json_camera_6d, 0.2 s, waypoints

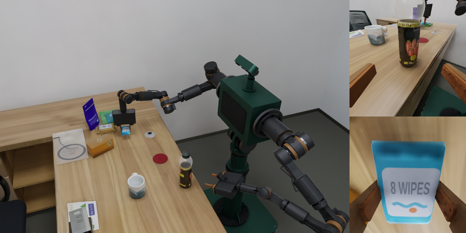R -322 86 2084, 0 80 60, 99 -8 10, 47. L 186 328 1628, -81 -9 58, 54 -48 69, 72. Base. Head 0 48. Camera 1314, 0 -83 -56
{"right": {"position": [-0.322, 0.086, 2.084], "rotation": [-0.127, -0.599, 0.790, 0.992, -0.076, 0.102], "gripper": 0.047}, "left": {"position": [0.186, 0.328, 1.628], "rotation": [-0.218, -0.870, -0.442, 0.540, -0.485, 0.688], "gripper": 0.072}, "base": [0.000, 0.000, 0.000], "head": [0.000, 0.836]}

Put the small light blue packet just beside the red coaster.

{"right": {"position": [-0.320, 0.089, 2.081], "rotation": [-0.149, -0.602, 0.785, 0.989, -0.088, 0.120], "gripper": 0.004}, "left": {"position": [0.186, 0.328, 1.628], "rotation": [-0.218, -0.870, -0.443, 0.540, -0.485, 0.687], "gripper": 0.072}, "base": [0.000, 0.000, 0.000], "head": [0.000, 0.835]}
